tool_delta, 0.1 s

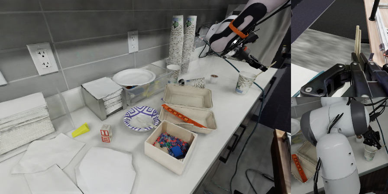R 614 269 694, 79 47 -40, -45 0 -89, 9. Camera 430, 0 54 84, 100 0 0

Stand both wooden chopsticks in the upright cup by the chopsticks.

R497499498499498501492
